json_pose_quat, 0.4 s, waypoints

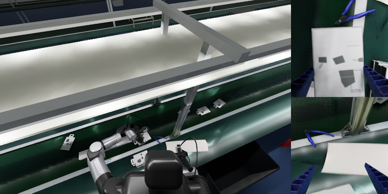R 336 -216 88, 80 12 -59, 14 -99 -2, 103. L 447 80 99, 21 -37 -91, -87 -49 0, 94. Camera -50 38 1284, 65 0 -76, -2 -100 -2
{"right": {"position": [0.336, -0.216, 0.088], "rotation": [0.040, -0.889, -0.058, -0.452], "gripper": 0.103}, "left": {"position": [0.447, 0.080, 0.099], "rotation": [0.109, 0.842, -0.493, 0.187], "gripper": 0.094}}

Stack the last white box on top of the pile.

{"left": {"position": [0.395, 0.085, 0.105], "rotation": [0.112, 0.830, -0.514, 0.184], "gripper": 0.088}}
